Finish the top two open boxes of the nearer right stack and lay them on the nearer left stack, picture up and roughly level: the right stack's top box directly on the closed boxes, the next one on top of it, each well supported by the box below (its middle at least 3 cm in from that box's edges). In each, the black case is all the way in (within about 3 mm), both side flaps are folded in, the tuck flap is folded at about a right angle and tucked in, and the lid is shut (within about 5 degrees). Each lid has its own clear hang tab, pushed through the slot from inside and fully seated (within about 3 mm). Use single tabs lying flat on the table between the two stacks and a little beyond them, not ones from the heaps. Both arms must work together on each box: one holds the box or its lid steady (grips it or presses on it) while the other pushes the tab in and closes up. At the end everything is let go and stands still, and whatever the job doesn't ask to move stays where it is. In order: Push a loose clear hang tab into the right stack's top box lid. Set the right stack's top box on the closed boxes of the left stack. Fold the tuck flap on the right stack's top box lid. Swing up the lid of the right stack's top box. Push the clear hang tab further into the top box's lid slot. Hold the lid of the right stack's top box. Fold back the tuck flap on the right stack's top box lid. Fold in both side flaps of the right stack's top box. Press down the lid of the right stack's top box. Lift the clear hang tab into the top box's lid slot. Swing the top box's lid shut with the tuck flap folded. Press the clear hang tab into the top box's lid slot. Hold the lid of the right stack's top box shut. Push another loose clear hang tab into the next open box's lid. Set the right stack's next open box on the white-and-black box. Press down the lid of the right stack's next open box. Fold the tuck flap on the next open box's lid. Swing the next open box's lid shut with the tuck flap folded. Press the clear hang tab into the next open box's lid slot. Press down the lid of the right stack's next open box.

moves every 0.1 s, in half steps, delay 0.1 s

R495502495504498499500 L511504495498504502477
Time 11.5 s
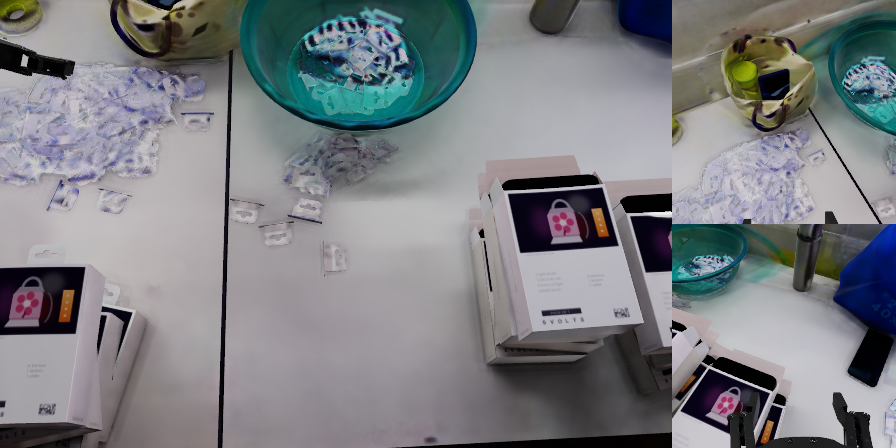C567 R628636318468558575591496542071e630642204 L417639359521583552593498464071e405598245

R487504488508494497500 L519510490498508504477
R484508484510494497500 L526512489498510504486
R484508482510494499500e484494454 L526514487498510504500
R484508482512494499500e487488446 L524514487495510505500
R487516478509494495500 L524514487495510505500
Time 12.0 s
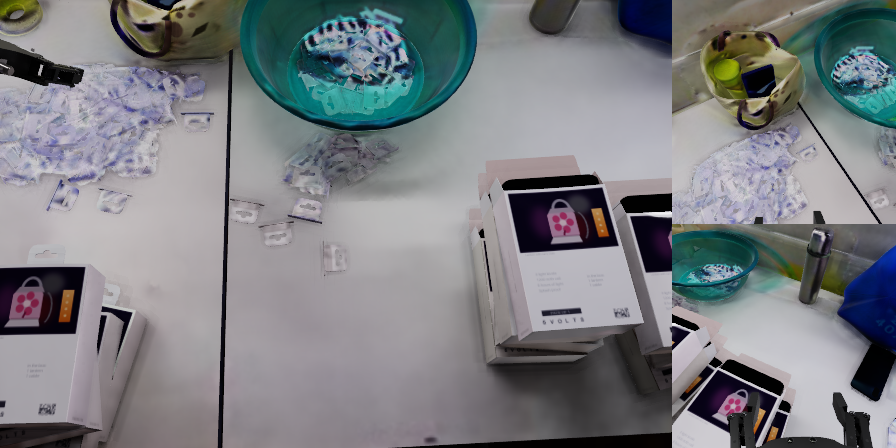C567 R625636316465551578588490546071e626644199 L422641357522585549591500458048e404598245

R484514480508494497500 L526512489498510504500
R482510482510494497500 L528512487498510504500e498486498
R488508486508496499500e486490464 L519510490498508504500e498484498
R488508486508496499500e491482461 L515508492497508506500
R488512482509494495500 L519510490497508506500
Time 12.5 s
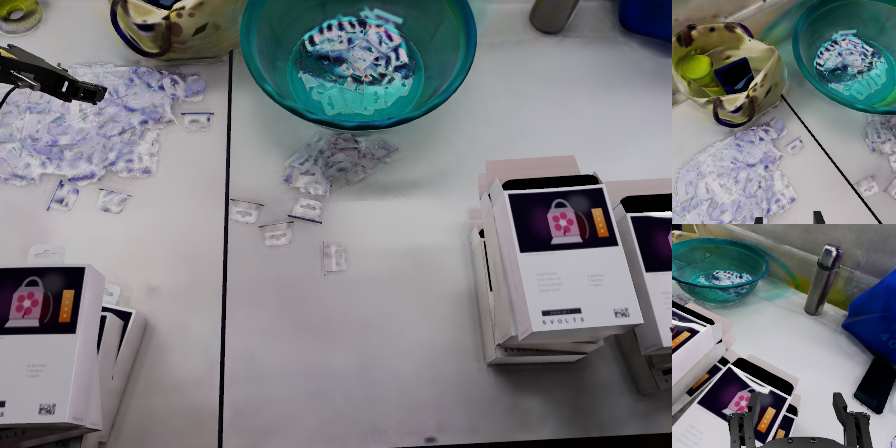C567 R621638312462544581585483549071e621643190 L428644354523587544587502450048e404596245

R484510482508494497500 L528512487498510504500
R484508482508494499500 L528512487498510504500
R482508484510494497500e482490470 L526514487498510504500
R484510484510496497500e484486468 L526512487495510505500
R484514482506496497500 L526512487495512505500
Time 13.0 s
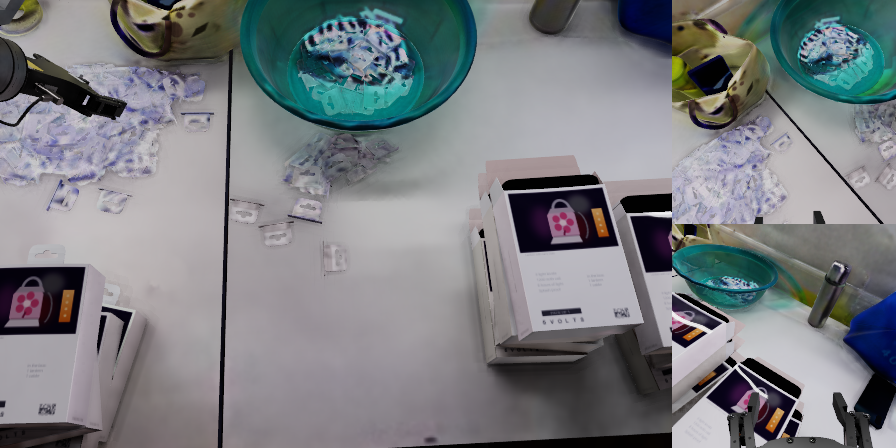C567 R618639308459537583582475552071e616642184 L434647351523589541582505444048e404595245

R484510484508496497500 L528512489498512504500
R484508484508494497500 L526512489498510504500
R482510484508494497500e481490475 L528512487498510504500e501484504
R484508484511496495500e481486473 L528512487498510504500e501482506
R484510482509496495500 L522510489497510506500
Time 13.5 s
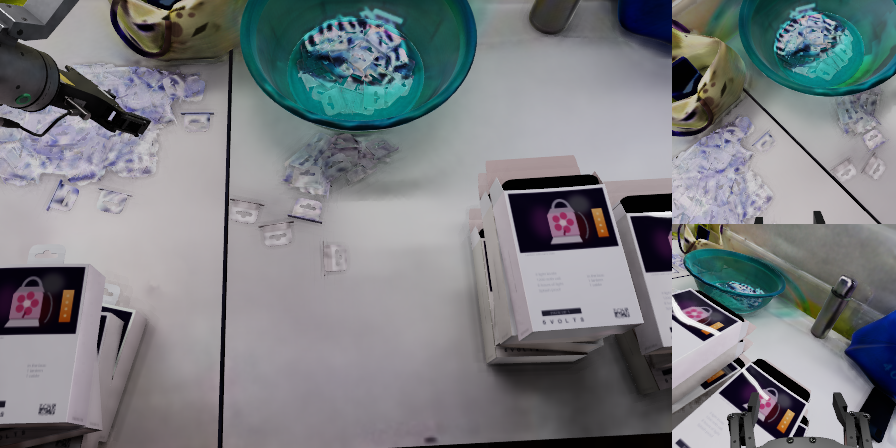C567 R614640305456531584579468553071e611641178 L440650348523590536577506436048e405594246

R484510484509496495500 L523510491497510506500
R484508484509496495500 L528512489497510506500
R484508484509498495500 L528512487495510505500
R484508484509498495500e481488477 L528514487496510503500
R484508484509496495500e483486478 L528512489498510504500
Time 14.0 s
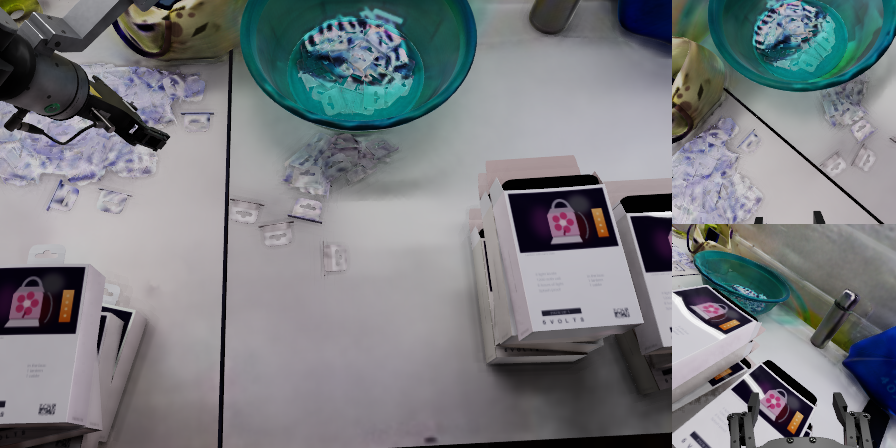C567 R610642301455526586575459552071e605641174 L446653345522592531571507430048e406593248

R484510484507496495500 L526512487498510504500
R484510484509498495500 L526514487496512503500
R484508484509498493500 L526512487497512506500e505484511
R484506484509498493500 L528512489497510506500e505482511
R484506486509498493500 L526510489497510506500
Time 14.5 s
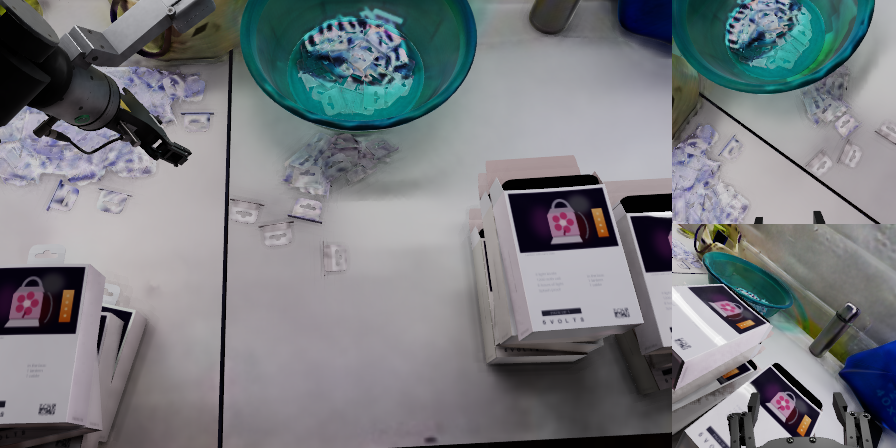C567 R606643297454521586571450550071e599639170 L452656342521594527564508424048e407592250

R484506486509500495500e482484482 L526510489498510504500
R486506486509500495500e486480480 L526512487498510504500
R484510484507498493500 L526512487497510506500
R484508484509498491500 L526512487495510505500
R484506486509500491500 L526512487496510503500
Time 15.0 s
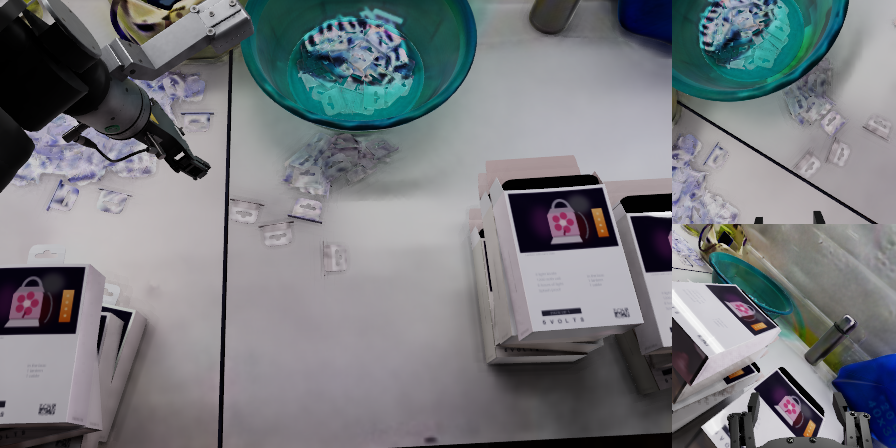C567 R603645294454517587566441546071e594637166 L458659340519595523557509418048e408590253

R486506486509500493500e488478480 L526512489498510504500
R486506486509500493500e497472479 L526512487497512506500e510484515
R484512482507498493500 L528512487495512505500e510480515
R484508484507498493500 L523510491497510506500
R487508488507500493500e490480487 L526512489498510504500
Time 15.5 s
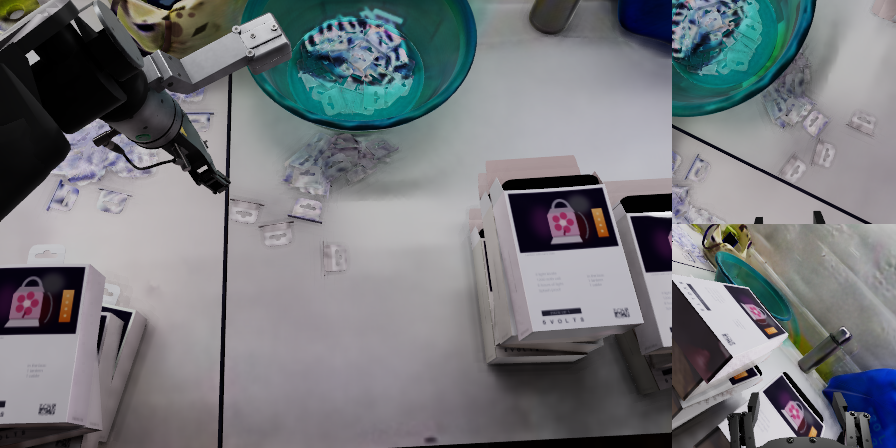C567 R599646290455513588561432541071e589633163 L465662337517597519549508413048e410588256

R487506488507502491500e496474483 L526514487498510504500
R482510486505500491500 L526514487498510504500
R484508486507498493500 L526514485495510505500
R487504488509500493500e491484489 L524514487495510505500e516482518
R489506491509502491500e496480487 L526512487498510504500e516480518
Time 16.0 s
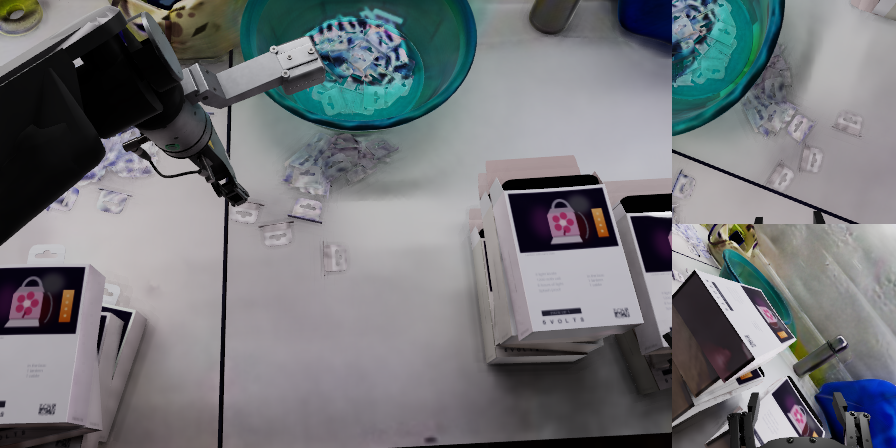C567 R596647288456510589555424535071e585630161 L471665334515598515542507409048e413587260

R484510486505500491500 L521510491497510506500
R486508486505500491500 L524512489497510506500
R485504488507500491500e485488492 L526512489497510506500
R487504492509502491500e491486491 L526514489497510506500
R483506490507500493500 L524514487496510503500
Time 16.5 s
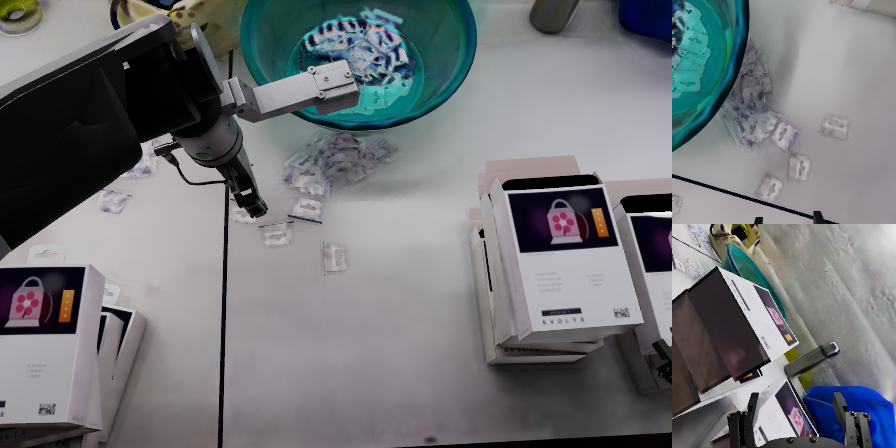C567 R592649285457507590547417529071e581628159 L477667331512599512533507406048e417584264

R485506488505500493500 L522516487496510503500
R487506490507502491500e478492497 L522516487498510504500
R489502493509502489500e480492496 L524516487497510506500e522482519
R485506490505500489500 L526516487495510505500e526480521
R487504490507502491500 L523512491497510506500
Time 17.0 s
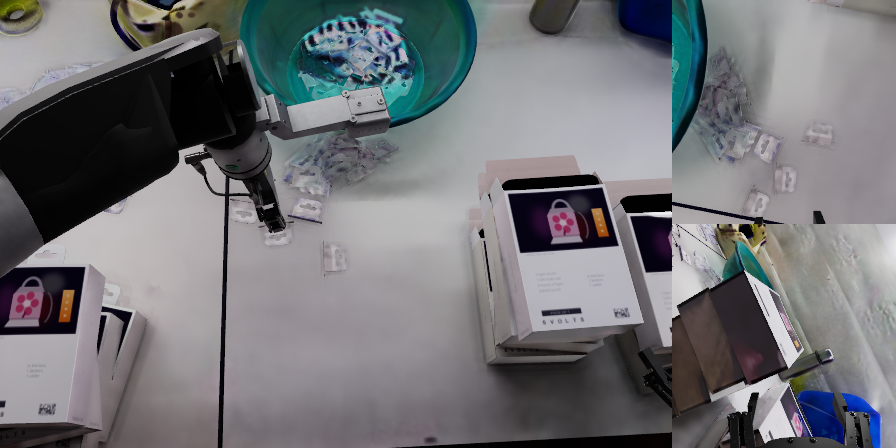C567 R589651282458506591539411524071e577626158 L483671328509599507525505403048e421583269

R489500495507502493500 L519512492498508504500
R489502495507502491500e501480490 L519514490498508504500
R487504492507502489500e510470485 L522516489498510504500
R483508488505500489500 L522518487496510503500e526488519
R483508488505500489500 L522518487495510505500e528486520
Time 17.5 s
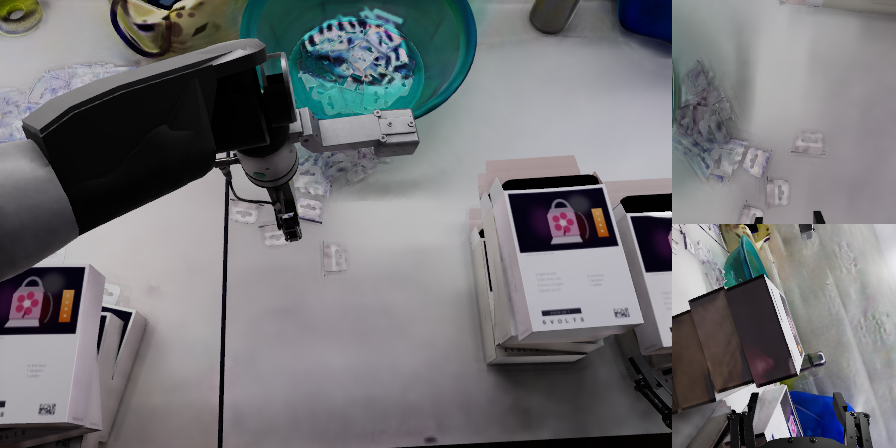C567 R586652280460504592530406517071e573623157 L489674325506600505517503402048e426582273

R485506490507502491500e506472487 L519514492499508506500
R489504493503502492500e516470486 L517510494500506504500
R485506490503500492500 L515516492498506504500
R483506492505500489500 L515518492498506504500
R487506492507502491500e507478491 L515520492498506504500e525490513
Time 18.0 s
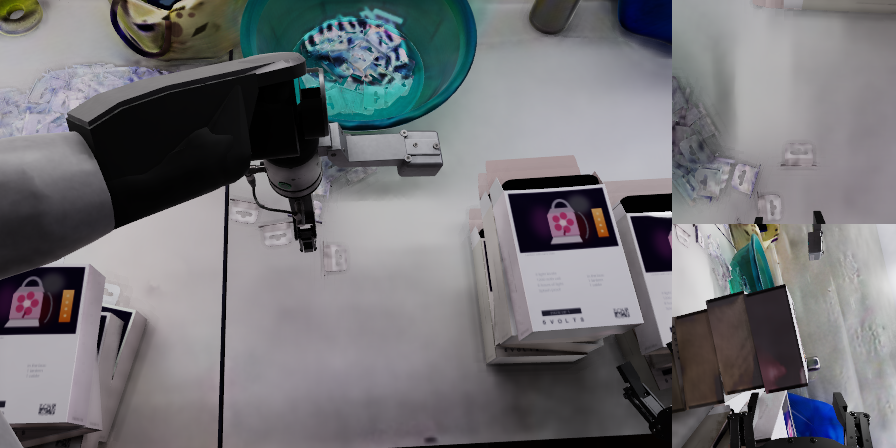C567 R583653278461503592521403512071e573618155 L493677323503600503511502401048e431581277

R489504493505502491500e520472488 L513518494498506502500e525488513
R487508490503500492500 L510514497500506504500
R487506492503500492500 L508512497500504504500
R493504495503502494500e529474492 L509510495498504502500
R495504495503502494500e544468489 L504512497
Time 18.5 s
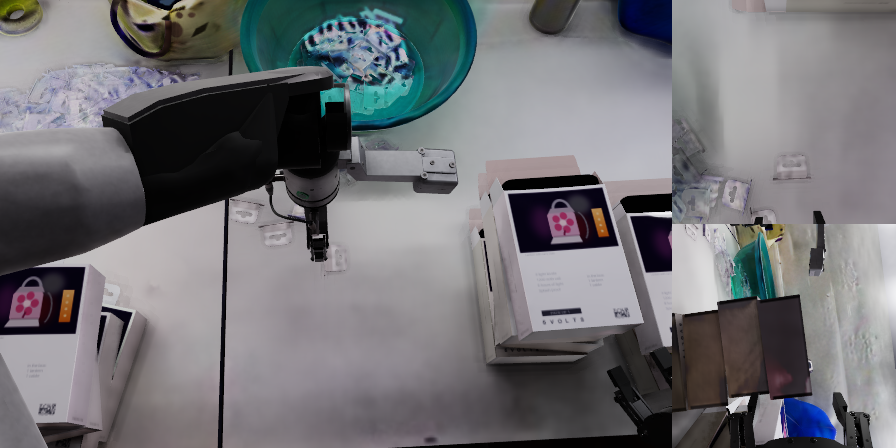C567 R580654277463502593513401507071e575614154 L496681322501600501506501400048e436580279

R485506490501498494500 L502514498
R489506493502500496500 L502516498
R493502495502502496500e537478495 L500514500e511494505
R497504496502502496500e549474496 L500512500e511490505
R489506493500496496500 L498508504
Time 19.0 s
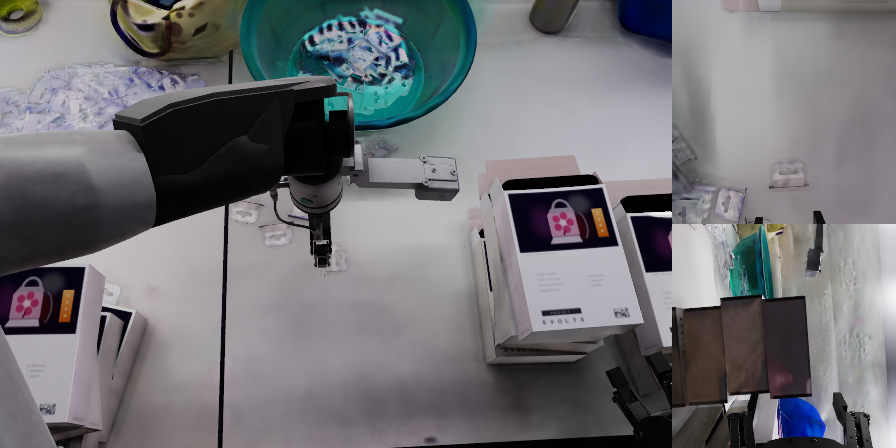C567 R579655276465500594508400503071e582609152 L497684321501600500505500400048e437580280

R491506495 L500508502
R495506495500500496500e524486499 L502510500500502500500
R495506495503502494500e530484500 L502512498
R491506493 L500510498
R493506493500500498500 L500510498
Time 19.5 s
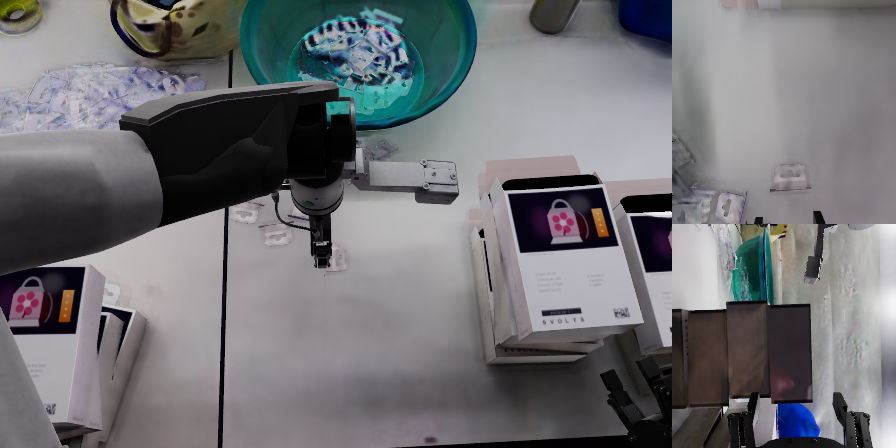C567 R577655275465500594504400501071e588606152 L497686321501600500504500400048e438580281

R495506493500500496500 L500512500e511496505
R497506496500500496500e520490500 L500512500e513494506
R497504496502502496500e524490501 L498508502
R495504495 L500504502
R497506496
